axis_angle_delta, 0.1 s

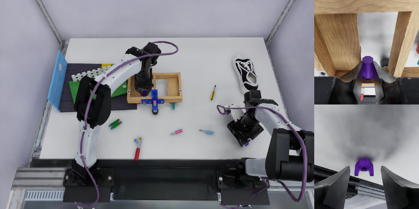R 158 -343 28, 1 0 -100, 57 -82 0, 56. L 366 92 82, 21 1 -98, 1 -100 0, 18. Camera -181 12 955, 48 2 -88, 1 -100 -2

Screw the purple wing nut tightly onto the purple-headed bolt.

right position: -0.7 0.0 -0.7; rotation: -0.31 0.36 -0.88 1.6; gripper: 5.7
left position: 0.0 0.0 0.0; gripper: 0.3
